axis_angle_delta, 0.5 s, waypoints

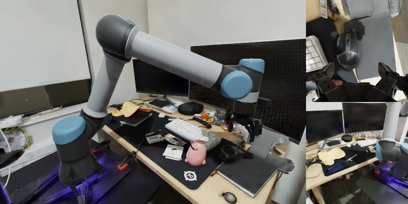R 419 -539 140, 0 0 -100, -53 -85 0, 85. Camera -215 -576 487, 75 57 -33, 59 -81 -4

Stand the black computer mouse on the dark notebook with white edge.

position: 1.8 0.4 0.6; rotation: -0.01 -0.01 1.00 4.4; gripper: 8.5
